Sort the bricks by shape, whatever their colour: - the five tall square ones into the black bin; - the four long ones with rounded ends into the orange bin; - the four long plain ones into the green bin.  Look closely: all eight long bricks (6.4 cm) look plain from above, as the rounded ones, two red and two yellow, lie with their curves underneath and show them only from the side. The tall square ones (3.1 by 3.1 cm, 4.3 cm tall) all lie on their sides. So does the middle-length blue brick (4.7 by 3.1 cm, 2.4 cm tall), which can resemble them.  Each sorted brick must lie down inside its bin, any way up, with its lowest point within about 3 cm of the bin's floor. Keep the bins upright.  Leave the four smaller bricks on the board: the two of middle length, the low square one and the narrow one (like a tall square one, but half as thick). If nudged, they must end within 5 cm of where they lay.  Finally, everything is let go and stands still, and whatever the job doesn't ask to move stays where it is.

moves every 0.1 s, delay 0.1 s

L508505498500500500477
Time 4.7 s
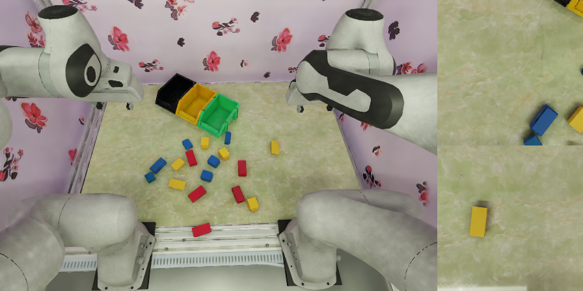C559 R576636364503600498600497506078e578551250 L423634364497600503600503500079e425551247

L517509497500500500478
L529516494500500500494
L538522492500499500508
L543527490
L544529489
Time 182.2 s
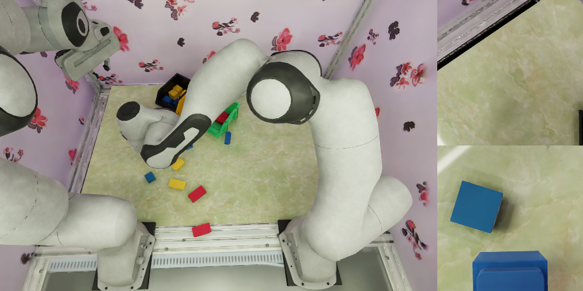C559 R439695353500600501420499561031e536579334 L402637404499600499554501584037e421545293

R506494498
R503497498
hold
R498501500
R498502501
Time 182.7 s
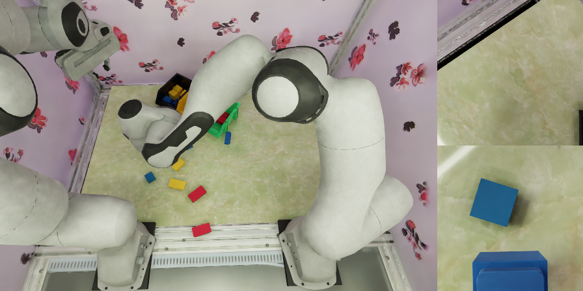C559 R442693352501600500420501560031e537576333 L402637404499600499554501584037e421545293

R497502501
R497502501
R497502501
R497502501
R497502501
R497502501
R497502501
R497502501
R497502501
R497502501
R498502501
R498502500
R499502500
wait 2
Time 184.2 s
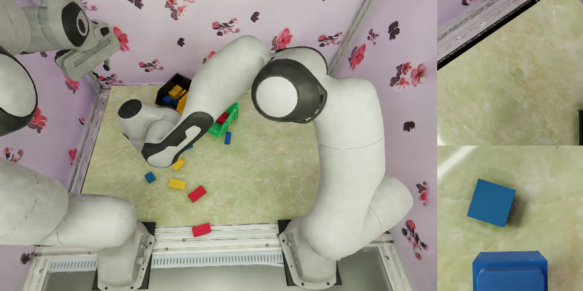C559 R441693352500600500420501560031e537577334 L402637404499600499554501584037e421545293

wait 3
R507498506501503500490
R514497513501507500490
R524494522501513500490
R532491528501519500490
R538487532502522501490
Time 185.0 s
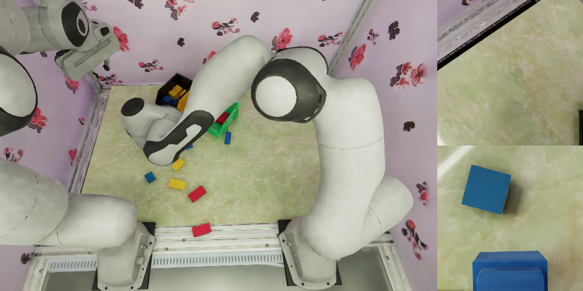C559 R443695356501600499424501566031e538577334 L402637404499600499554501584037e421545293

R543485531502524501490
R546484528503525500490
R547484525503526500490
R547484524503526500490
R547484523503527500490
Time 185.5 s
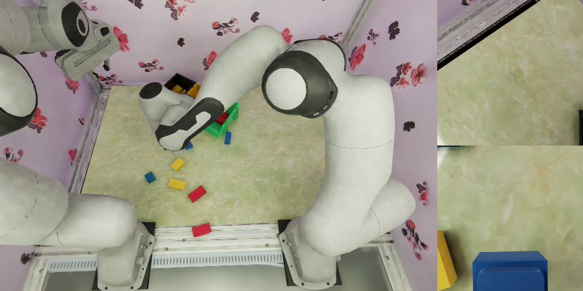C559 R456692371501600500450501586031e545573335 L402637404499600499554501584037e421545293

R547485523503528500490
R547485524503528500490
R546486523502528500490
R546486523502528500490
R546487523503529500490
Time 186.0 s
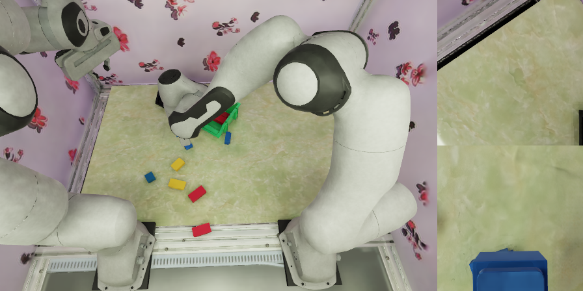C559 R468690382501600500478500598031e549569334 L402637404499600499554501584037e421545293

R546487523503529500490
R545488523503528501490
R545488522503528501490
R545489522503527501490
R545490522502527500490
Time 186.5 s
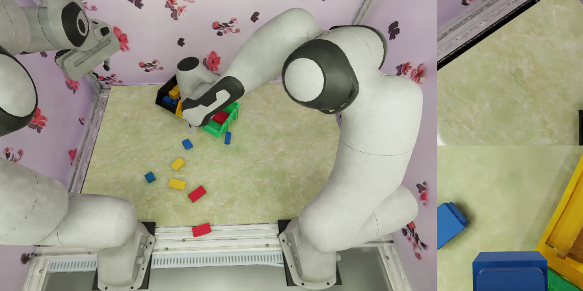C559 R482688394502600502513498599031e554566333 L402637404499600499554501584037e421545293

R544493522502526500490
R544495522502525501490
R538499518502522501490
R533502514502518501490
R523504507502514501490
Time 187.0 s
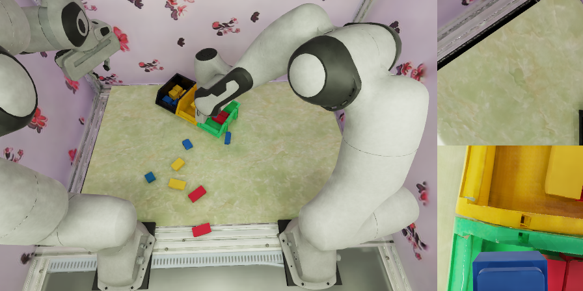C559 R496688405503600503541497591031e557566334 L402637404499600499554501584037e421545293

R515506501501511501490
R509510496501509501490
R506514493501508501490
R503522491501506501490
R502526491501505501490
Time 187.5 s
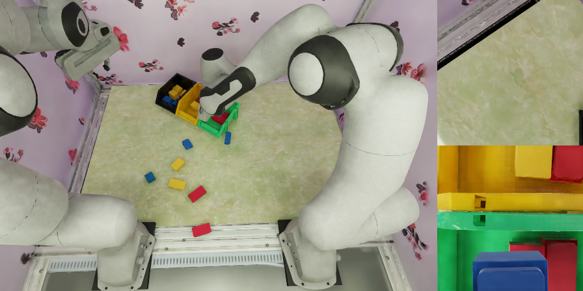C559 R499690407503600503551496586031e558567335 L402637404499600499554501584037e421545293

R501526491501503500490
R502523492
R503516494
R503509497
R504504498
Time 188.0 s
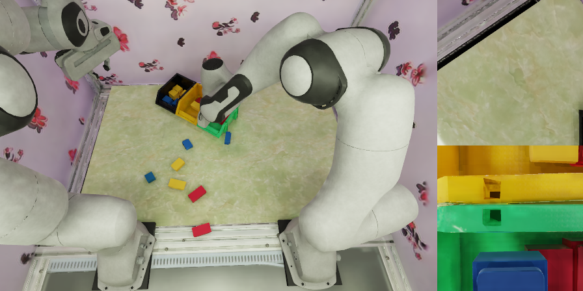C559 R499698404502600501553498585031e556570338 L402637404499600499554501584037e421545293

R504501499503501499490
R504501499503501499490
R504501499503501499490
R504501499503501499490
R504505498
R503508496
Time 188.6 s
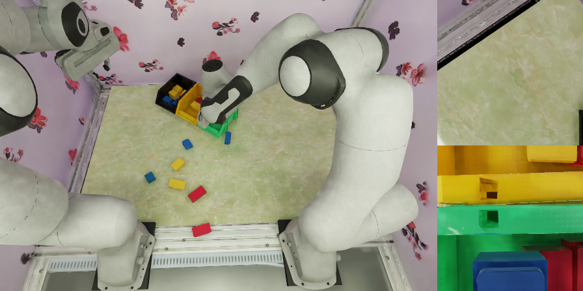C559 R499699404502600503554496584031e555570338 L402637404499600499554501584037e421545293

R502510496
R501509497
R500509498
R500509498
R500507499
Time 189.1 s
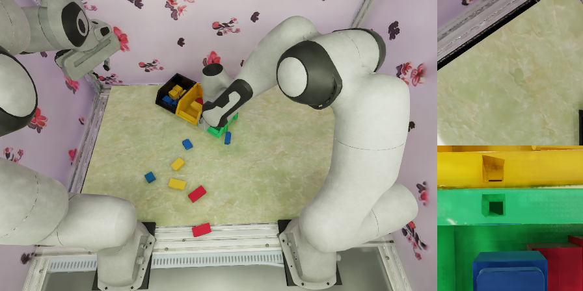C559 R499701403503600504554496584031e555571339 L402637404499600499554501584037e421545293

R500505499
R500502500
R500501500500500500514
R500500501500500500508
R500500501500500500507
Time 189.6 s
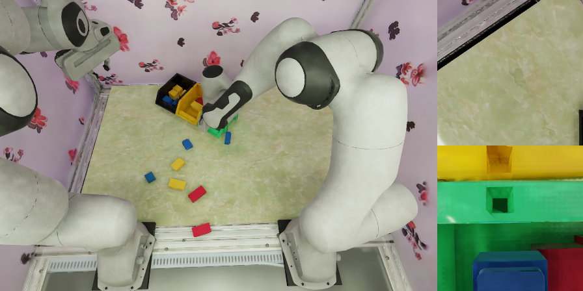C559 R499703403503600504554496584036e554572339 L402637404499600499554501584037e421545293

hold
hold
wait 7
R501491502
R502481503
R503473504
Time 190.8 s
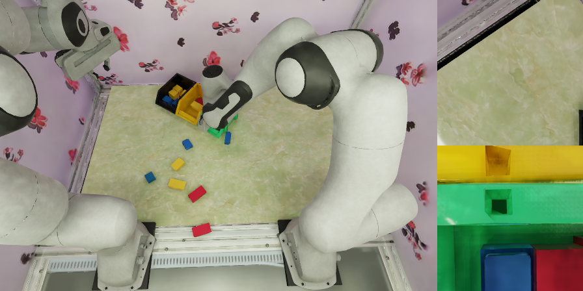C559 R499702404502600504554495584036e554571339 L402637404499600499554501584037e421545293

R506466503499498500500
R506468499499497500500
R506473495498496500500
R504479489497495500500
R503483483497494500500
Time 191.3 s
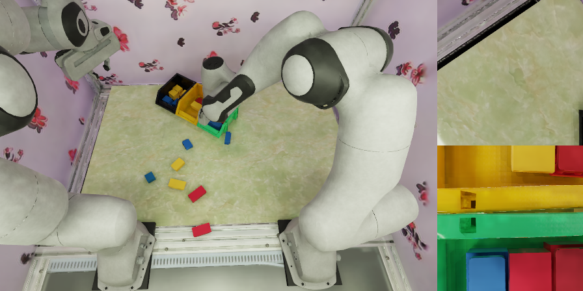C559 R499695407502600506553494585036e556569337 L402637404499600499554501584037e421545293

R500484471497489500500
R498482460496485499500
R496482450496481499517
R495482444497478499517
R496484442497476499509
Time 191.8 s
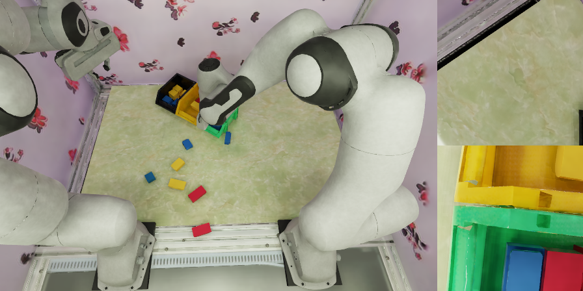C559 R495693397502600504538496593055e557566334 L402637404499600499554501584037e421545293

R497485443498474499500
R498487444498473500500
R499487446499473500500
R499488447499473500500
R499488448500472499500
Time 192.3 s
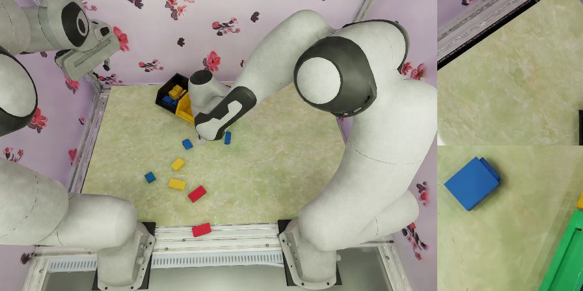C559 R489691380501600502510498599053e556561328 L402637404499600499554501584037e421545293

R499488448500472499500
R499488449500472500500
R500489449500472500500
R501489450500472500500
R501490450501473499500
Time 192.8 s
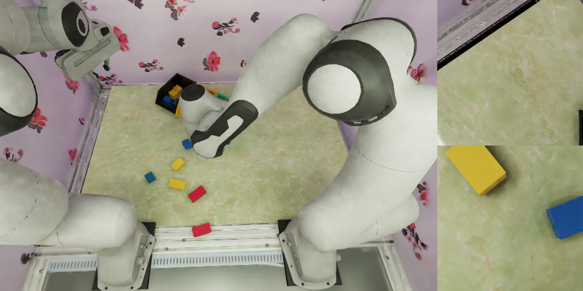C559 R483689362500600500476500597053e556557322 L402637404499600499554501584037e421545293

R501490452501474499500
R505491465501481499500
R506494470501484499500
R506497474501485499500
R506498475501486499500
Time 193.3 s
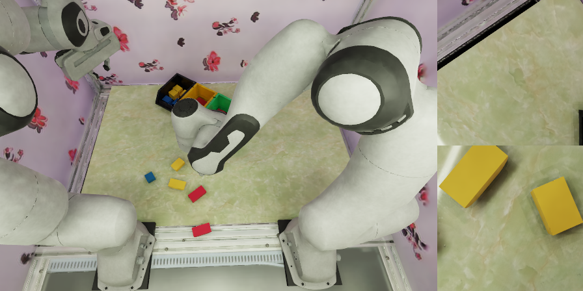C559 R480688348499600499452501588053e556555317 L402637404499600499554501584037e421545293

R506502478502488499500
R506504481502489500500
R507504485501491500500
R507506488501493499500
R507508491501493499500
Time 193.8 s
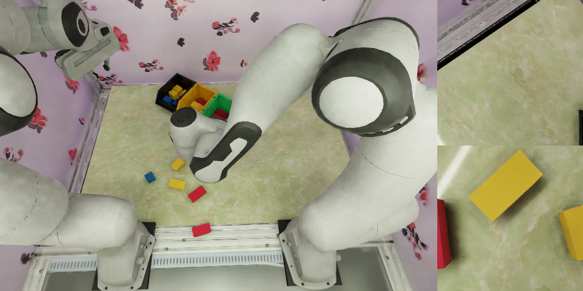C559 R479689342499600500443500582053e555555317 L402637404499600499554501584037e421545293

R506510493500493499500
R506512493500494499500
R505514493499494500500
R505512493499496500500
R505509494498497500500
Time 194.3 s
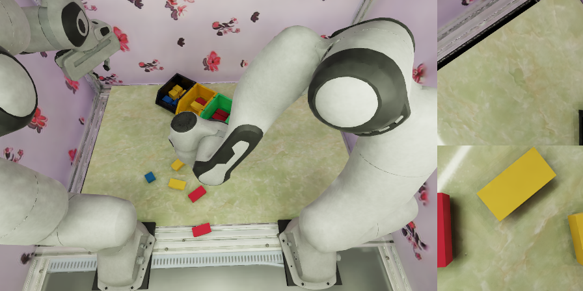C559 R479691341499600501438498578053e554556317 L402637404499600499554501584037e421545293

R505506495
R504504495
R504504496
R504504496
R504504496
R503503497
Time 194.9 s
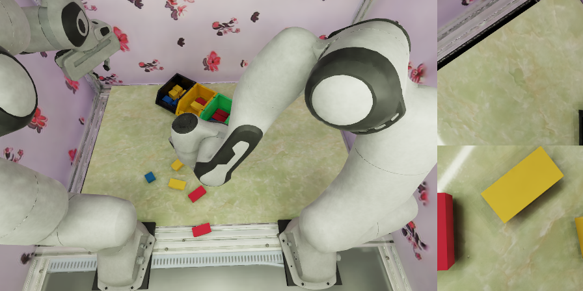C559 R480693340499600500437499577053e553556318 L402637404499600499554501584037e421545293

R502501498
hold
hold
hold
R501501492
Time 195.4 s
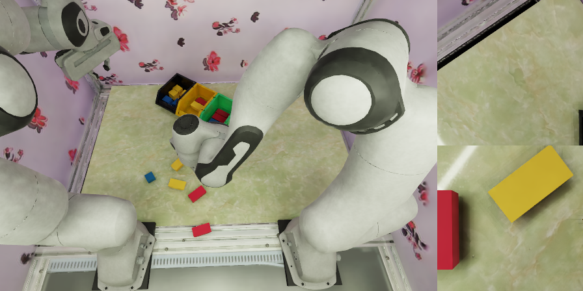C559 R480693339499600500435500576053e553557318 L402637404499600499554501584037e421545293

R502503484
R503507473
R504510465
R505513463
R505515465
R504516473
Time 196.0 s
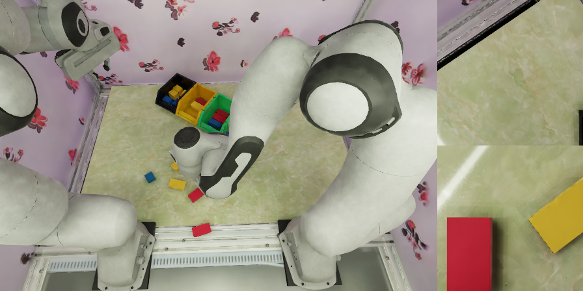C559 R481697329499600499435501576053e550557317 L402637404499600499554501584037e421545293

R503518480
R502519488
R501520493
R500515497
R498509500
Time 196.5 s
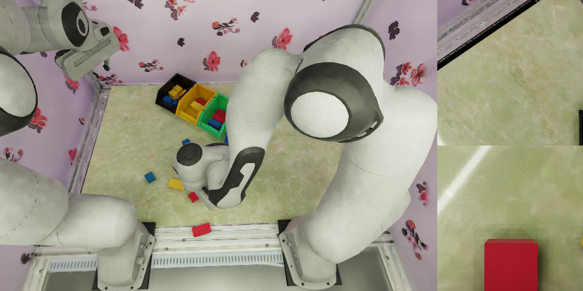C559 R483704321500600499435500576053e545559317 L402637404499600499554501584037e421545293

R495504501
R494501503
R494501503
R494501503
R495508502
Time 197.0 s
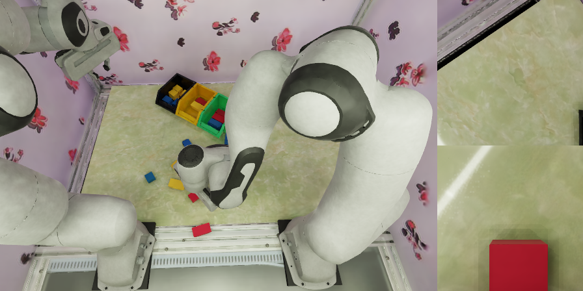C559 R483704321499600499435500576053e544560318 L402637404499600499554501584037e421545293

R496515501
R498518500
R498518499
R498513499
R498507500
